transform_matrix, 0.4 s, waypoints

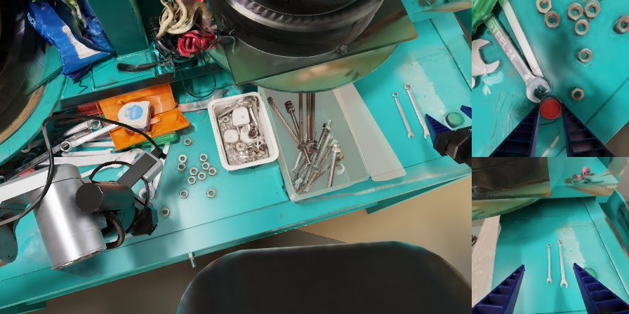R 379 -386 136, 82 15 -55, 17 -99 -1, 69. L 269 190 14, 20 -16 -97, -64 -76 0, 32. Camera 143 15 752, 28 -2 -96, -8 -100 0
right matrix: 0.547 0.172 0.819 0.379 0.090 -0.985 0.146 -0.386 0.832 -0.006 -0.554 0.136; gripper: 0.069
left matrix: 0.739 -0.644 0.198 0.269 -0.624 -0.765 -0.161 0.190 0.255 -0.005 -0.967 0.014; gripper: 0.032

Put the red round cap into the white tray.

right matrix: 0.547 0.172 0.819 0.379 0.089 -0.985 0.147 -0.386 0.832 -0.008 -0.554 0.137; gripper: 0.070
left matrix: 0.711 -0.678 0.188 0.276 -0.657 -0.735 -0.166 0.173 0.251 -0.005 -0.968 0.055; gripper: 0.000
